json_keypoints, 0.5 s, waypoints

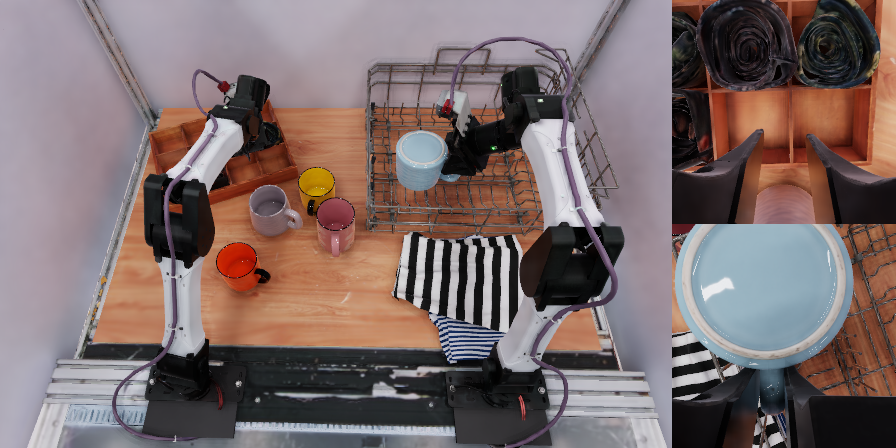R 398 -202 229, 26 69 -68, 94 -35 1, 16. L 539 238 108, 59 21 -78, 34 -94 0, 36. Camera -166 -1 948, 50 3 -86, 2 -100 -2
{"right": {"points": [366.6, -285.1, 310.0, 380.9, -196.3, 228.6, 414.4, -208.6, 228.8]}, "left": {"points": [468.1, 212.7, 201.6, 548.9, 212.0, 108.6, 529.9, 264.2, 108.3]}}

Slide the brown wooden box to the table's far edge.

{"right": {"points": [363.5, -283.4, 307.7, 383.0, -193.7, 229.7, 401.8, -200.4, 229.3]}, "left": {"points": [464.8, 210.7, 193.0, 541.5, 212.6, 96.7, 521.0, 264.1, 97.3]}}
